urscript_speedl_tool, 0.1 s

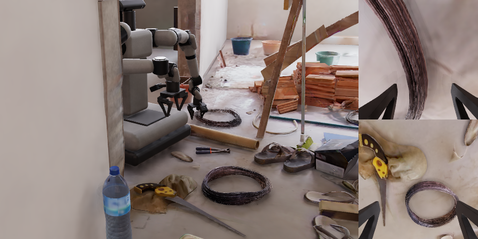R -26 534 1570, 0 100 1, 55 -1 83, 89. L 111 839 2342, -4 100 6, -92 -1 -40, 65. Camera 866, 0 34 94, 100 0 0

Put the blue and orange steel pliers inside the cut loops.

speedl(in_tool([0.000, 0.000, 0.000, 0.00, 0.00, 0.00]), a=5) # right
rq_move(2) # right
speedl(in_tool([0.006, -0.006, -0.126, 0.03, -0.03, 0.09]), a=5) # left
rq_move(69) # left
